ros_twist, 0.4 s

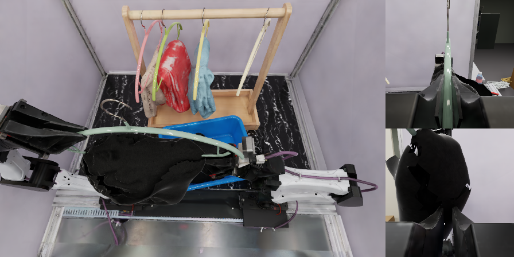R 15 -3 458, 2 81 58, 100 -3 0, 10. L -6 212 624, -3 -91 42, -100 3 0, 11. Camera -194 -18 972, 50 3 -87, 3 -100 -1

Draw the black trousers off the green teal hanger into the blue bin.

right_twist: {linear: {x: 0.000, y: -0.001, z: 0.000}, angular: {x: 0.00, y: 0.00, z: 0.00}}
right_gripper: {position: 0.000}
left_twist: {linear: {x: 0.000, y: 0.000, z: -0.001}, angular: {x: 0.01, y: 0.00, z: 0.00}}
left_gripper: {position: 0.000}
